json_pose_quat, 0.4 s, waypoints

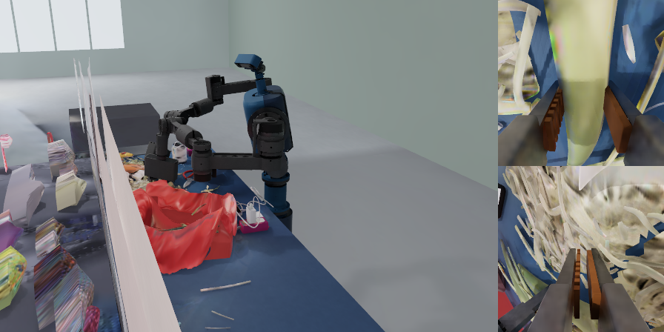R 555 38 40, 25 50 -83, -28 -78 -56, 5. L 497 131 21, 10 -3 -99, -95 29 -11, 24. Base. Head 30 58. Camera 116 2013 822, 0 -94 -34, -100 0 0
{"right": {"position": [0.555, 0.038, 0.040], "rotation": [0.282, -0.940, 0.175, -0.082], "gripper": 0.005}, "left": {"position": [0.497, 0.131, 0.021], "rotation": [0.031, -0.594, 0.803, -0.044], "gripper": 0.024}, "base": [0.000, 0.000, 0.000], "head": [0.526, 1.009]}

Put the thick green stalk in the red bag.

{"right": {"rotation": [0.278, -0.941, 0.174, -0.085]}, "left": {"position": [0.492, 0.120, 0.029], "rotation": [-0.010, -0.583, 0.809, -0.071], "gripper": 0.019}, "head": [0.522, 1.010]}
